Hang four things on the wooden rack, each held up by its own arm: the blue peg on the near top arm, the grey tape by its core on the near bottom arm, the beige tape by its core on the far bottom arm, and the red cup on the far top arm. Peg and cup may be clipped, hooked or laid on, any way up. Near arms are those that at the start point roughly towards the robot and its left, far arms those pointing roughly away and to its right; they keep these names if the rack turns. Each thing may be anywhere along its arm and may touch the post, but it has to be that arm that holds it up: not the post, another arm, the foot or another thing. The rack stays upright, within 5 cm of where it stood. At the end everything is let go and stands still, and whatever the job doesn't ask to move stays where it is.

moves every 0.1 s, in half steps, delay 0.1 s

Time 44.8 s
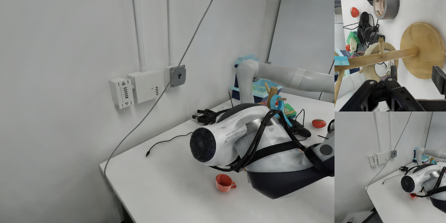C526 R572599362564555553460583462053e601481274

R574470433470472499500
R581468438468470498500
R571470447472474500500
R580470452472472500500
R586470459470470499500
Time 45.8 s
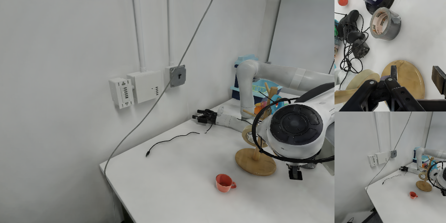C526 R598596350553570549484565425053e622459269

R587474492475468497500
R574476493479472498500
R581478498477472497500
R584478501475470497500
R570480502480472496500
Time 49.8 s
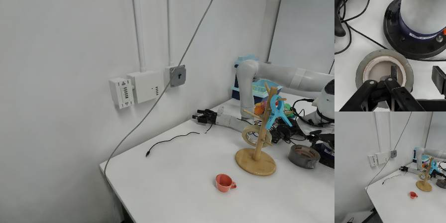C526 R651613378541587529558500419053e643467292

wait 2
R502522501
R503544499
R504546500
R506552502
R506548507
R507542509505500498500
R507536509507500499500
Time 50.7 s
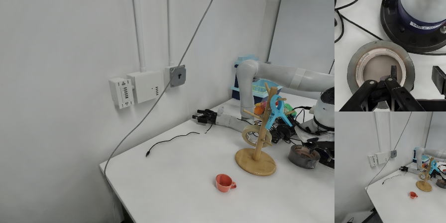C526 R651621377540588527558498419053e642472296

R507528509507500499500
R507522509506500496500
R505518509506500496500
R503512510506500496500
R503512508506500496500
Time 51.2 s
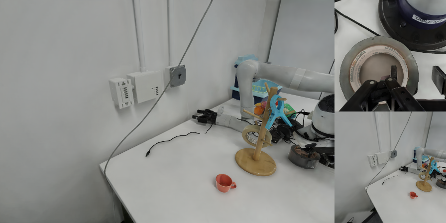C526 R651627377540588527558499419053e641476299

R503512508506500496500
R504510506506498496500
R504506506506498496500
R504502506507498499500
R506498507507500499500
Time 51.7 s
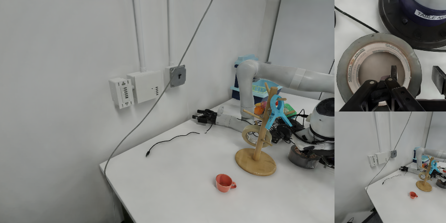C526 R651630377540588527558498419053e640478300

R506496507506500496500
R506494507506500496500
R504494506506500496500
R503496503505500498460
R502498501503500497460
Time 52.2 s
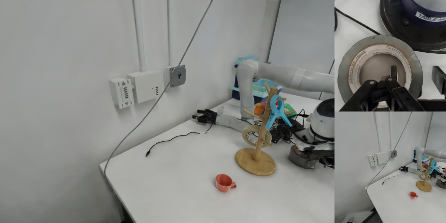C526 R651630378540587529558500419051e640478300

R502500501501500498460
R503500499500500500461
R503500499500500500470
R503500499500500500480
R500500500500500500482
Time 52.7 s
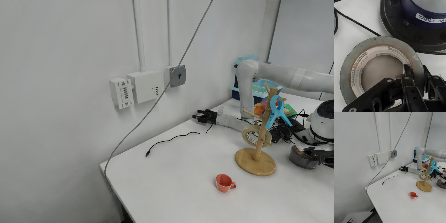C526 R652629378541586530559500419018e638478300

R500500500500500500482
R500500500500500500482
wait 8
R493480495
R487460490
R477428471509502504490
R469398455517504507490
R468372425527506509490
R471360402532508511490
R482388411524508510490
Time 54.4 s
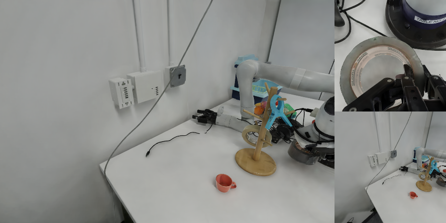C526 R647620376539584537558509419018e637471294

R471396402527510509490
R461402398532512506490
R450414400538512502490
R439422404541510499490
R439432417538508498490
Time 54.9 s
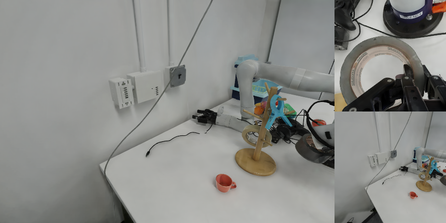C526 R640606361538578551553527419018e636458278

R435442426539508494490
R436448433542508493490
R446456446537506493490
R441462448539506490490
R438464451539508488490
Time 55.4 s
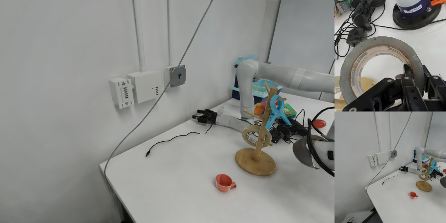C526 R626600350541563566551544426018e631454268

R451470461532510489490
R441482465535508488490
R436488476538508485490
R447492487532508485490
R438502499532508485490
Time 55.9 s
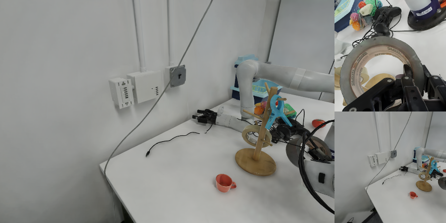C526 R613596344544545578552557437018e621458265

R438508509532510485490
R442508515532510485490
R449512518528510485490
R460514518523510486490
R474512517520510489490
